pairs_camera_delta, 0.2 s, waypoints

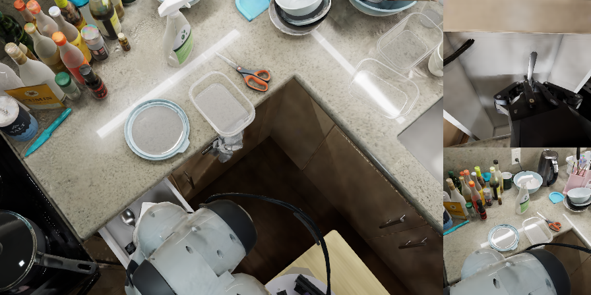R -233 269 1346, -24 20 95, -76 57 -31, 10. Camera 1258, 0 -28 -96

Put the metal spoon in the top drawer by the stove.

position x=-4 y=-8 z=+3 rotation rx=+1.8 ry=-1.1 rz=-0.7 grip=+19
